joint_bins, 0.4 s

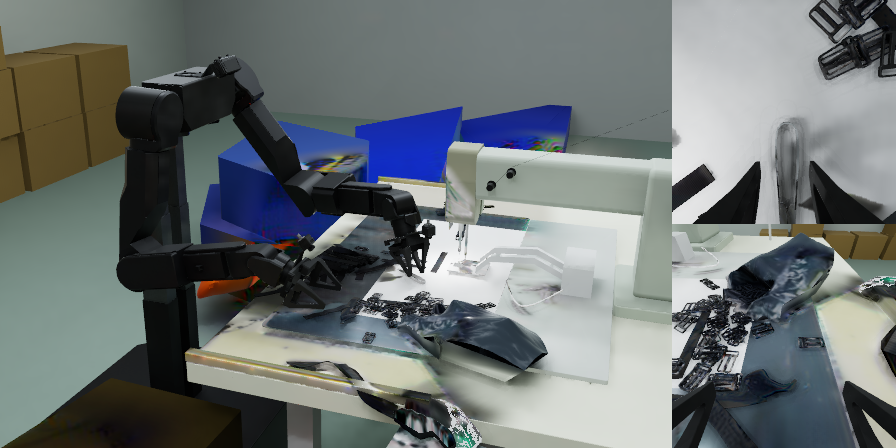R joints 3 5 -2 -105 -5 0 32, 449 -239 64, 93 -1 -36, 0 -100 1, 99. L joints 38 -2 -23 62 18 -16 -72, 573 48 24, 35 -26 -90, -58 -81 1, 36. Camera 985 -1670 787, -32 88 -34, 94 34 0

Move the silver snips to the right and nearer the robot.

128 128 128 128 128 128 128 253 129 126 121 126 132 131 132 86
